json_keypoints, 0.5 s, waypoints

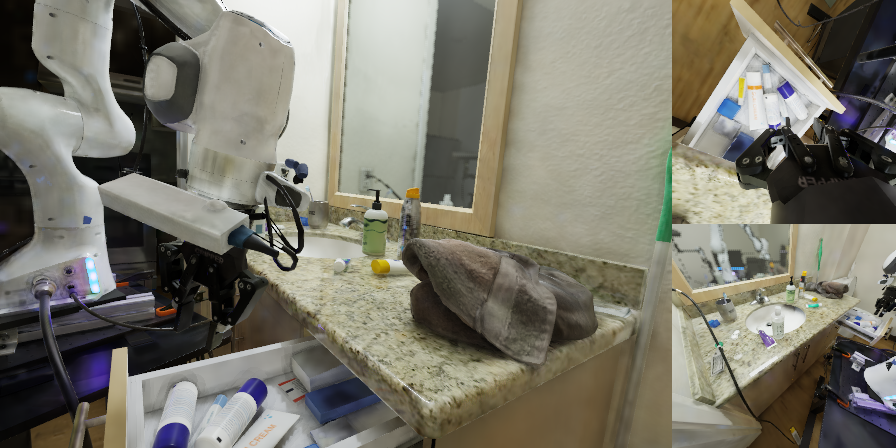R -9 -472 18, -8 21 -98, -28 93 22, 45. Camera -221 -821 208, 80 58 -14, 59 -80 6
{"arm": {"points": [0.4, -497.1, 134.8, 0.4, -502.5, 10.6, -17.7, -441.8, 24.9]}}

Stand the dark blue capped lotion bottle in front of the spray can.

{"arm": {"points": [7.8, -498.1, 112.0, 20.2, -484.6, -11.0, -26.2, -442.6, 6.0]}}
